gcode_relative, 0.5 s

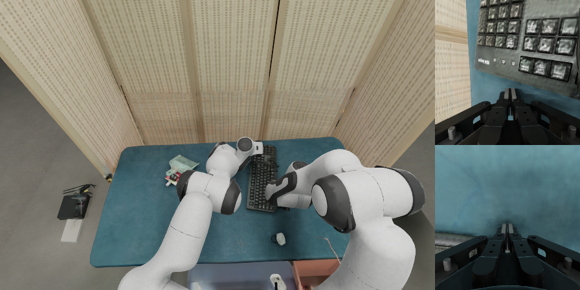R 447 -200 28, -1 5 -100, -100 3 1, 1. L 794 -49 24, 54 -12 -83, -84 -3 -54, 1. Camera -76 73 1077, 66 4 -75, 3 -100 -3

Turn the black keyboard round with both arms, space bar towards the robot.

T1 G91 G1 X0.0 Y13.0 Z2.4 A-0.2 B-0.1 C-1.9 S0.2
T2 G91 G1 X-0.2 Y-8.7 Z1.9 A-0.3 B-0.6 C-1.9 S0.0
